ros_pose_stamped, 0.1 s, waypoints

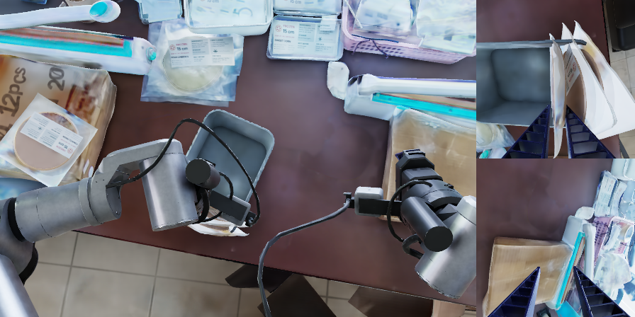R 422 -214 202, 51 14 -85, 82 23 53, 48. L 334 139 116, 10 -12 -99, -95 28 -13, 21. Camera 175 41 1095, 24 4 -97, 15 -99 0
right_pose: {position: {x: 0.4224, y: -0.2141, z: 0.2018}, orientation: {x: 0.581, y: 0.766, z: 0.218, w: 0.167}}
right_gripper: {position: 0.0484}
left_pose: {position: {x: 0.3345, y: 0.1393, z: 0.1155}, orientation: {x: -0.594, y: 0.800, z: -0.081, w: 0.004}}
left_gripper: {position: 0.0211}

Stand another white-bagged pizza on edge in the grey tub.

right_pose: {position: {x: 0.4223, y: -0.2139, z: 0.2017}, orientation: {x: 0.581, y: 0.767, z: 0.217, w: 0.167}}
right_gripper: {position: 0.0498}
left_pose: {position: {x: 0.3277, y: 0.1436, z: 0.1394}, orientation: {x: -0.594, y: 0.800, z: -0.084, w: 0.007}}
left_gripper: {position: 0.0203}
